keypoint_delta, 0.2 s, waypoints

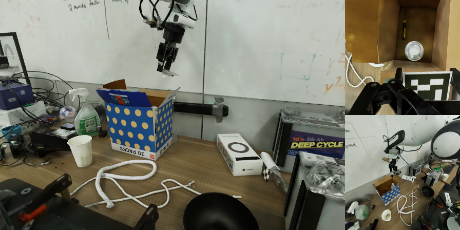R -40 92 772, -32 95 0, 34 11 94, 66. Camera 451, -1 35 94, 100 2 0

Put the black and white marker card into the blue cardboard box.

R473495513520504525495500449
